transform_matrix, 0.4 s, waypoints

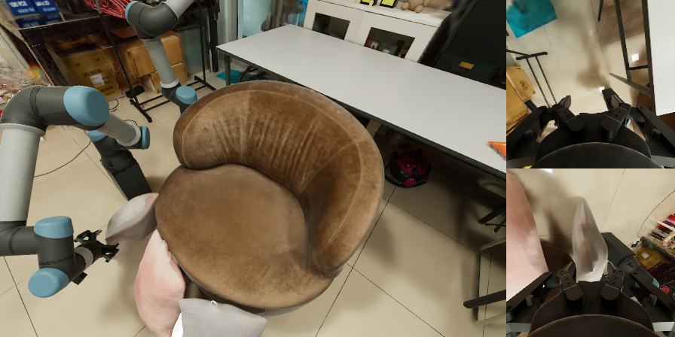R 438 -493 384, -53 49 -69, -85 -26 47, 68. L -139 616 842, -1 0 -100, 96 -28 -1, 85. Camera 1063 -428 1229, -40 53 -74, 75 66 6
right matrix: -0.052 -0.845 -0.532 0.438 -0.834 -0.256 0.488 -0.493 -0.549 0.469 -0.692 0.384; gripper: 0.068
left matrix: 0.280 0.960 -0.009 -0.139 0.960 -0.280 -0.004 0.616 -0.006 -0.008 -1.000 0.842; gripper: 0.085

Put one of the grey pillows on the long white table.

right matrix: -0.048 -0.844 -0.534 0.421 -0.835 -0.259 0.485 -0.478 -0.548 0.469 -0.693 0.361
left matrix: 0.279 0.960 -0.009 -0.139 0.960 -0.279 -0.005 0.616 -0.007 -0.007 -1.000 0.842
